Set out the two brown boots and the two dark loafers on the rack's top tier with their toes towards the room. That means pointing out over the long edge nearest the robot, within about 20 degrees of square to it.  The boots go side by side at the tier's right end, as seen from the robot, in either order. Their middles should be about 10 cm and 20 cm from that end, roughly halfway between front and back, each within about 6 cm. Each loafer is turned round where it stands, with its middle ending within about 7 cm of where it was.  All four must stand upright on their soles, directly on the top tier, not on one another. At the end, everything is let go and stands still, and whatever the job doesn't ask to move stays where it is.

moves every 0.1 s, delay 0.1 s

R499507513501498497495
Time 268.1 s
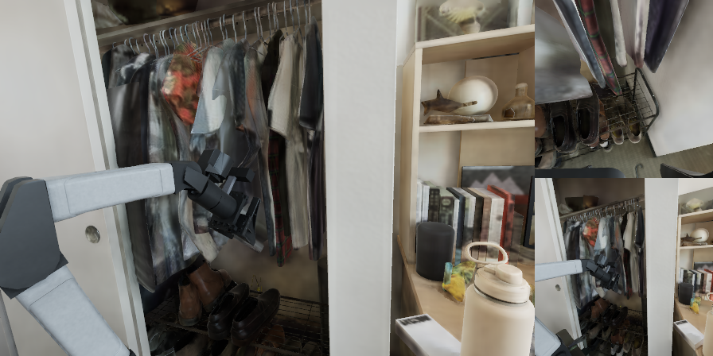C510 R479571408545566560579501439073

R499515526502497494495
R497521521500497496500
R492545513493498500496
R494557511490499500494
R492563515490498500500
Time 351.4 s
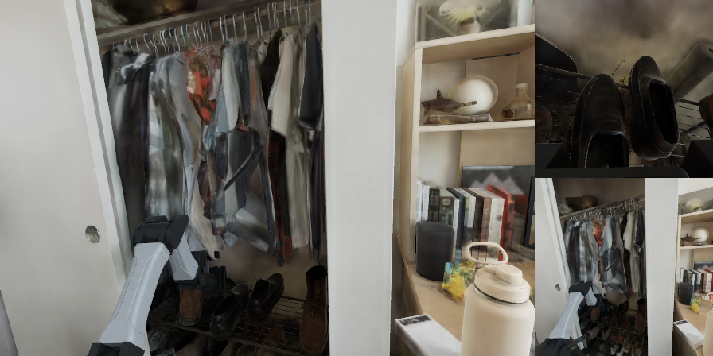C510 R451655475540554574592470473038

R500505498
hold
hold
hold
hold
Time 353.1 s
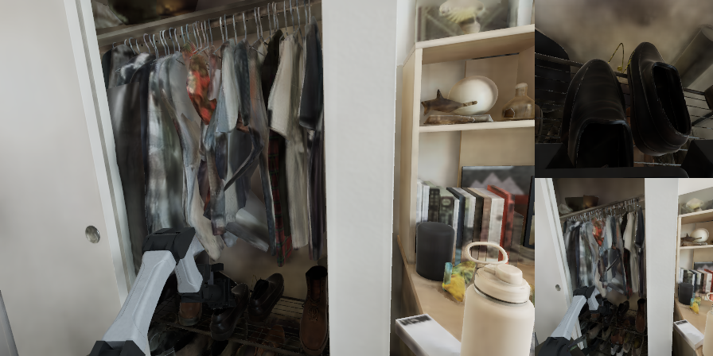C510 R454668475542554573590470469038

R505506501
R505508500
R505511499
R504511497
R502510496497498500500
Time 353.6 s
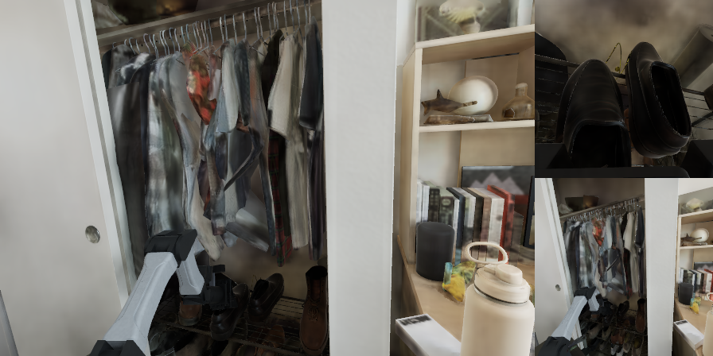C510 R456669476543552574590470468037

R501509496497498500500
R501509496497498500500
R501509495497498500500
R500509495497498500500
R500509495497498500500
R501509495497498500500
R501509495
R501508495
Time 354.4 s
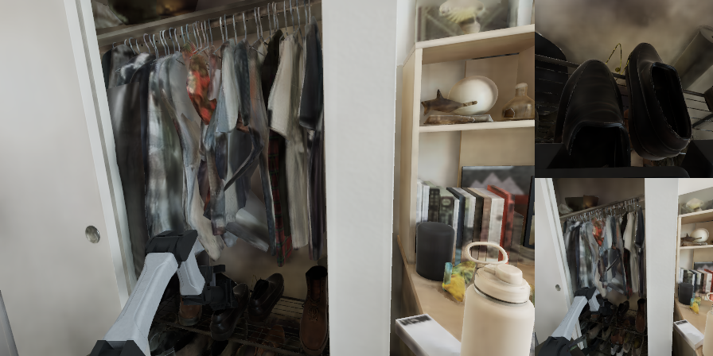C510 R456669477542552574590470469037

R501508494
R501508494
R501508494
R501508494
R501508494498500500463
R501508494498500500463
R501504495498501500479
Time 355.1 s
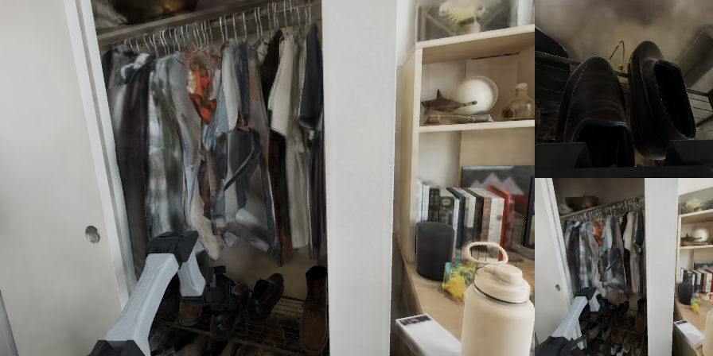C510 R456671476541553574591470471007

R501498497499501499494
R501498497499501499494
R501498497499501499494
R501498497
R501498497
R501498497
R501498497
R501498497
R501498497
R501498497
R501498497
R501498497
R501498497
R501498497
R501498497
R501498497
R501489500500501499494
R501479503501501499494
R501467505503501499494
R502455507504501499494
R502454503503502499494
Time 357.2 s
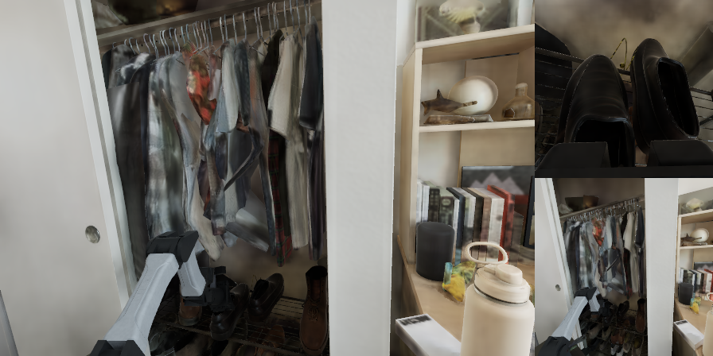C510 R455670476540555574592471472006

R502453501502502498495
R505453508503501498500
R508453515504501498500
R513460531506499498500
R516464548509498497497
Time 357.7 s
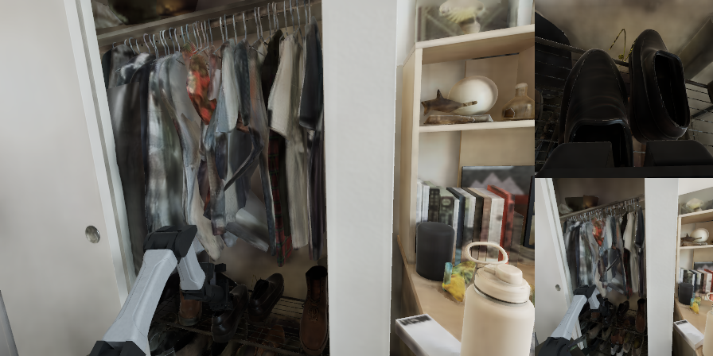C510 R456668473539562568592470475004

R514465549511498497497
R512467552511498498498
R511466554509497498498
R508465549510497498497
R505460549510497498497
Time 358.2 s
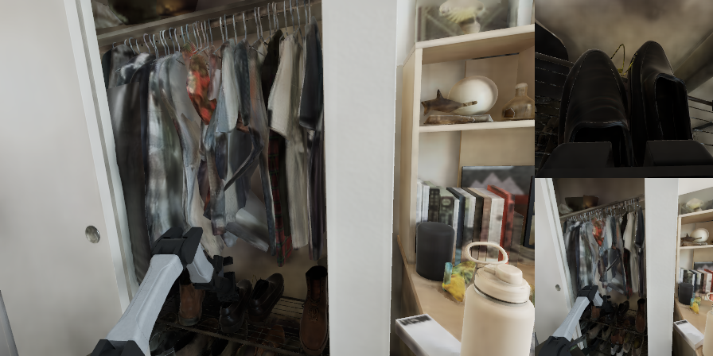C510 R461667487538560571592469477003

R502459546508498499498
R501458543510498499498
R499457544512498499498
R498460542511498499498
R497462541510499499498
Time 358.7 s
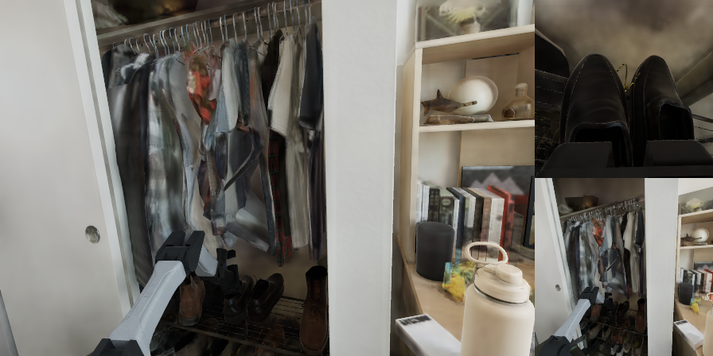C510 R462666495536561571593469479003

R497463534510499499498
R498466530510499499498
R498471526510500499498
R498473526509500499498
R498475524509500499498
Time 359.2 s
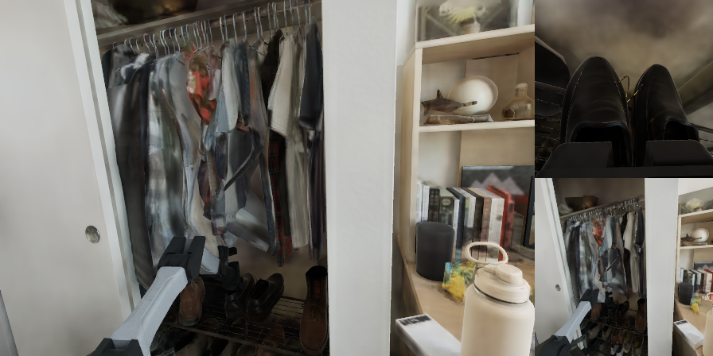C510 R463666500536560571593469479003

R498476523509500499498
R498478522508500499498
R498479520507500499498
R497478518507500499497
R497477515507500499498
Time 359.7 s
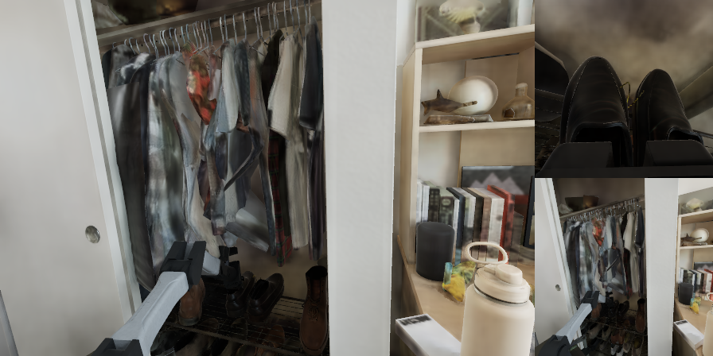C510 R463666503536558573593469479003

R497477514506499499498
R496477514506499499498
R496477514506500499498
R497478514506500499498
R500478513506500499498
R500480511505500499498
R500484508504500499498
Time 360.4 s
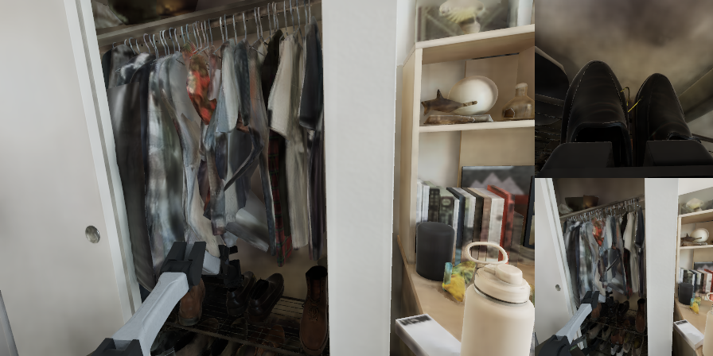C510 R464665504536557574593469479003

R500485507504500499498
R500486506503501500498
R499488505
R499489504
R500492502
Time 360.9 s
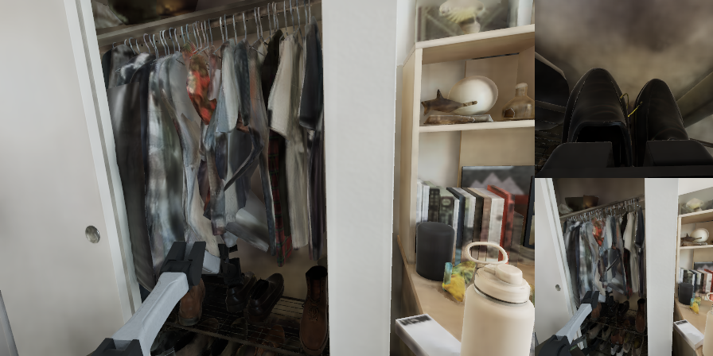C510 R464663506536555575593469478003

R500494500
R500495500
R500495500
R500495500
R500495500
R500495500
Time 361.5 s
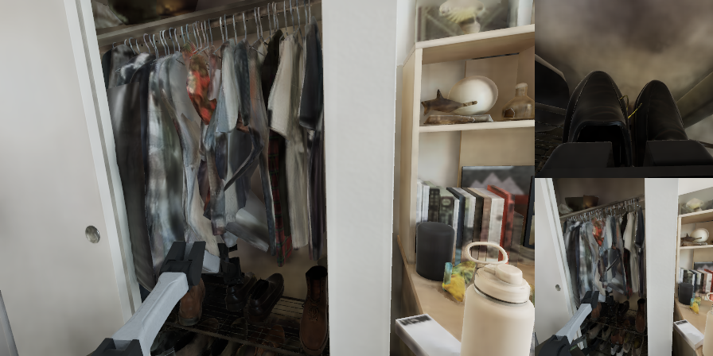C510 R463663506536555575593470477003

R501495500
R501496500
hold
hold
hold
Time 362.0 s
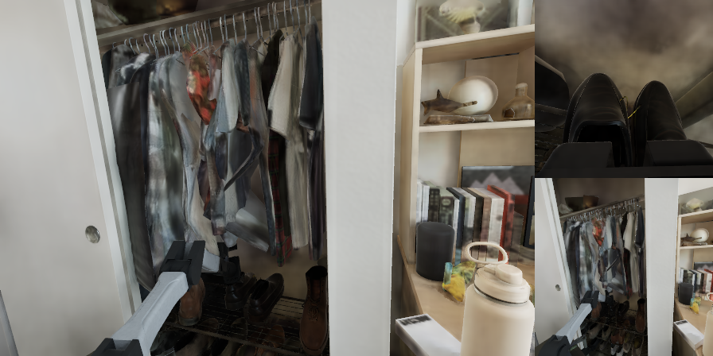C510 R463662506537555575593470477003

R500493504505500501498
R500487509510500503498
R499491508513500505498
R498495506513499507498
R496501503512499509498
R494507501511498510498
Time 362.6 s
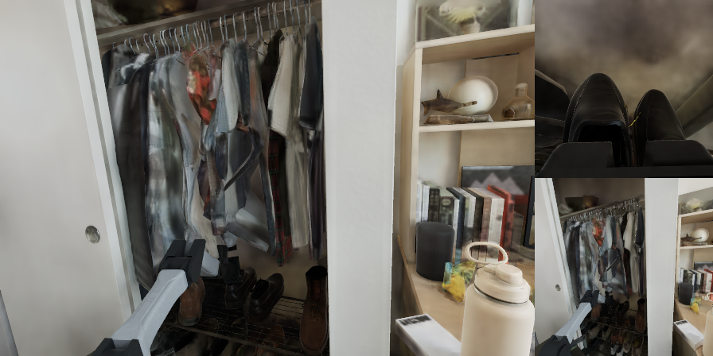C510 R463660508536546581593474473003

R496512499507499509498
R498513499504499508498
R501512500503499506498
R502514500503499505498
R503516498502499504498
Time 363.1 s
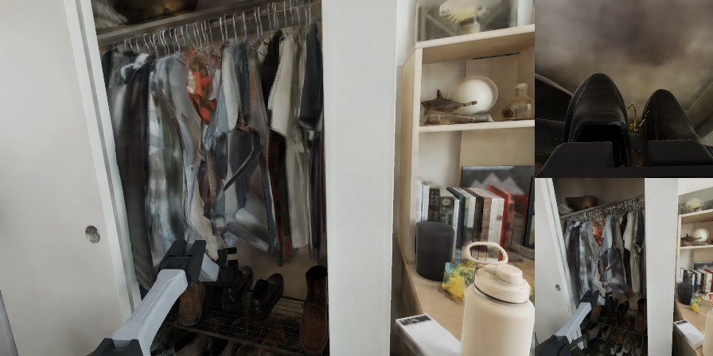C510 R460662508533543584594482473003

R503520498501500504498
R503524498500500504498
R503527498500500504498
R503528499500499503498
R503527499500499503498
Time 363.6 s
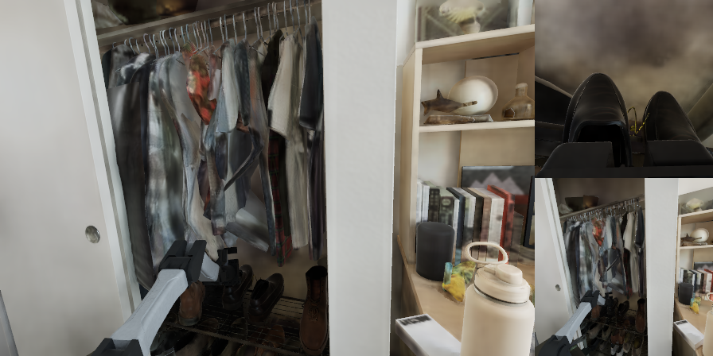C510 R460662508533542585594482472003

R503528498500499503498
R503527497500499503498
R503527497500499503498
R503526497500499503498
R503526497500499503498
R503525496499500503498
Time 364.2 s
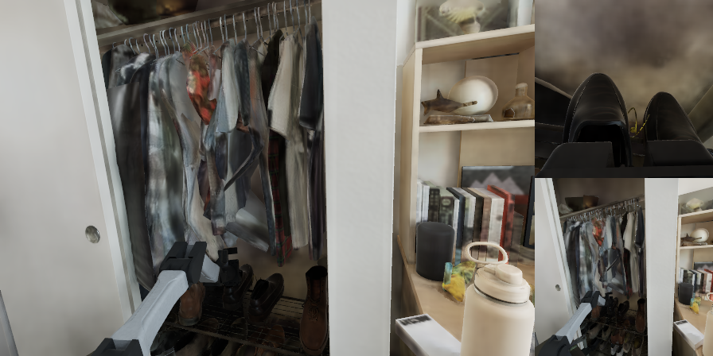C510 R461663509532541585595483472003

R501521496
R499513497
R498503500
R498500501
hold
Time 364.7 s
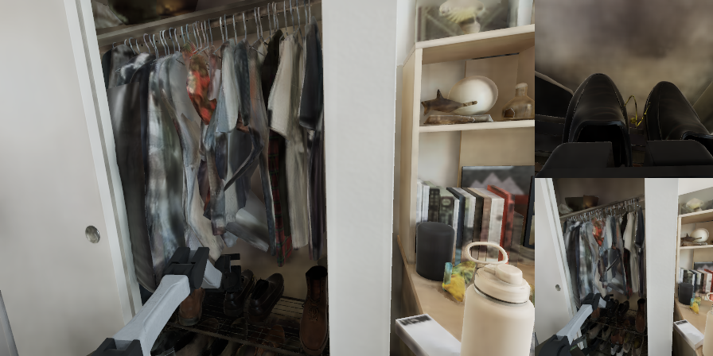C510 R462669507531543585595485472003

hold
hold
hold
R502500499500500500525
R505501498499500500525
R505491502501500500520
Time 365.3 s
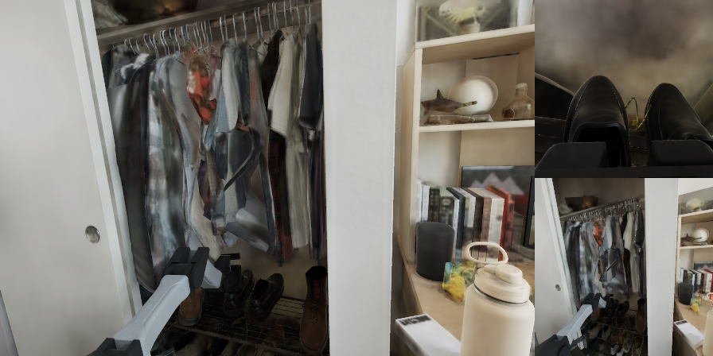C510 R462667509531541586595486472018

R505490498498500499500
R505484499499500499500
R504473502500500499500
R505463506502500498500
R505457507503500498500
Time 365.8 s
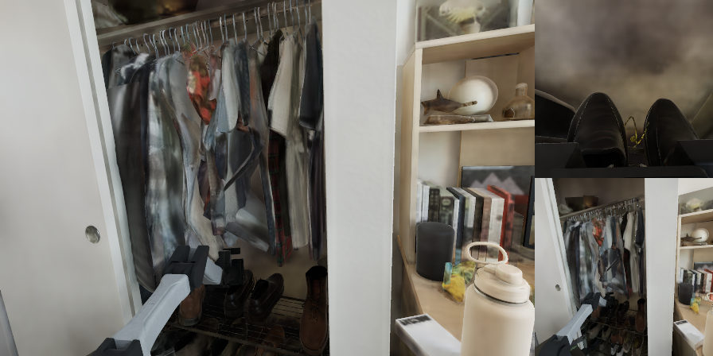C510 R463658513532535588595488471027

R504453506503500498500
R503450504502500498500
R501469496498500499500
R500490489494500499500
R499514482490501500500
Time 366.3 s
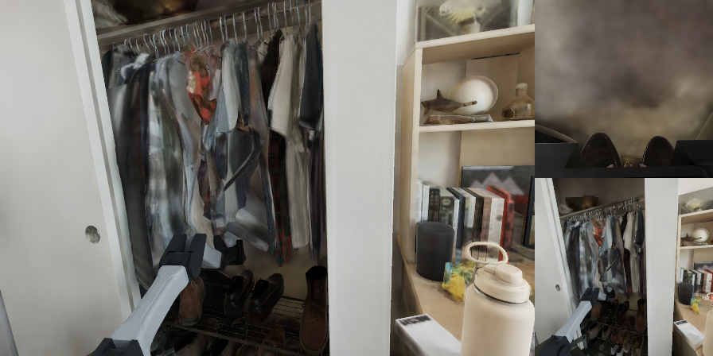C510 R464638518532524591595489469027

R497533477487501501500
R496540474485500501500
R496536475486500501500
R496528478488500500500
R496521482490500500500
